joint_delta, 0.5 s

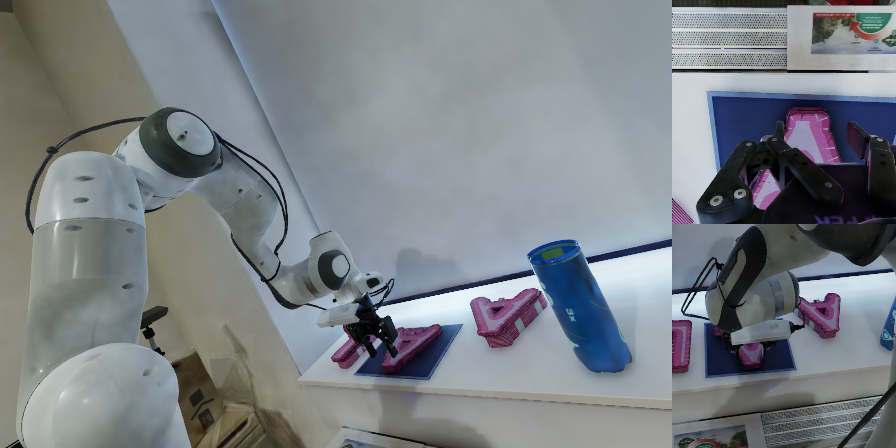R joints 13 23 6 -130 -6 154 15, 505 183 49, 0 0 -100, -12 99 0, 67. Camera 39 -464 421, 63 78 -2, 69 -57 -45

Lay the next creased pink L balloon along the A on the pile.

R584487516579499405616499
